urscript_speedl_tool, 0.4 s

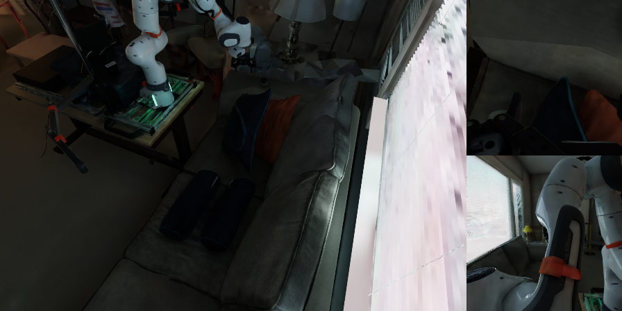R 66 901 1413, 6 98 21, 99 -4 -10, 88. Camera 1449, 0 77 64, 100 0 0

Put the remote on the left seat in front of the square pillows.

speedl(in_tool([0.075, 0.091, 0.003, 0.00, 0.01, 0.00]), a=5)
rq_move(0)
